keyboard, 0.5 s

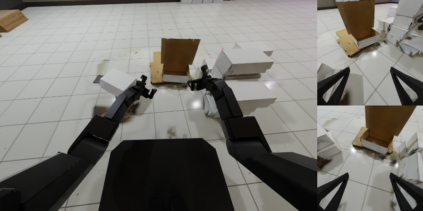R 257 466 450, -27 62 73, 94 0 35, 99. L -62 495 429, 55 45 70, 79 -1 -61, 99. Base. Camera 818, 0 87 49, 100 0 0

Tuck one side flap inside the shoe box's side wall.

R> x1 L> x1 B 25 1 -0.4
